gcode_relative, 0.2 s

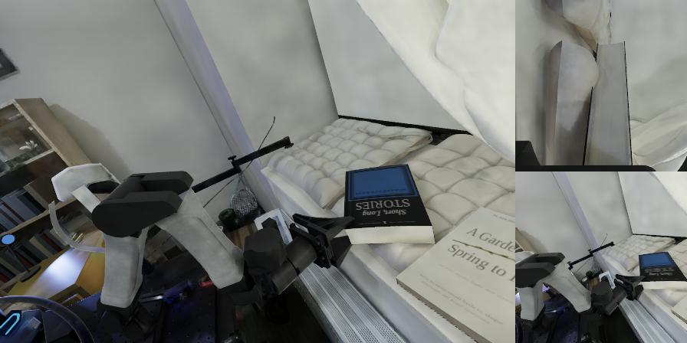R 519 -37 82, 90 44 -9, 8 3 100, 45. Camera 400 -387 457, -1 91 -42, 90 -17 -39

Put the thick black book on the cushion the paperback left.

G91 G1 X-0.5 Y0.4 Z-0.1 A0.3 B-0.2 C0.2 S74.0
